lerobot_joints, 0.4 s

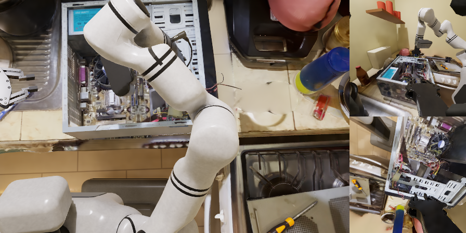R joints 100 50 -141 -61 -82 -116 105, 377 -284 223, 12 -33 -94, 94 35 0, 29. L joints -39 -67 67 103 64 83 -158, 329 59 274, 25 -86 -44, -96 -28 0, 23. Camera 128 -248 928, 17 -1 -98, -3 -100 1
{"right_j1.pos": 100.0, "right_j2.pos": 49.7, "right_j3.pos": -140.5, "right_j4.pos": -61.0, "right_j5.pos": -81.9, "right_j6.pos": -115.8, "right_j7.pos": 105.1, "right_grip.pos": 47, "left_j1.pos": -38.8, "left_j2.pos": -67.2, "left_j3.pos": 67.4, "left_j4.pos": 102.7, "left_j5.pos": 64.3, "left_j6.pos": 82.7, "left_j7.pos": -158.5, "left_grip.pos": 38}

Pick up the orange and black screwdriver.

{"right_j1.pos": 98.2, "right_j2.pos": 47.3, "right_j3.pos": -139.4, "right_j4.pos": -57.7, "right_j5.pos": -80.4, "right_j6.pos": -115.5, "right_j7.pos": 104.1, "right_grip.pos": 71, "left_j1.pos": -38.8, "left_j2.pos": -67.2, "left_j3.pos": 67.4, "left_j4.pos": 102.7, "left_j5.pos": 64.3, "left_j6.pos": 82.7, "left_j7.pos": -158.5, "left_grip.pos": 38}
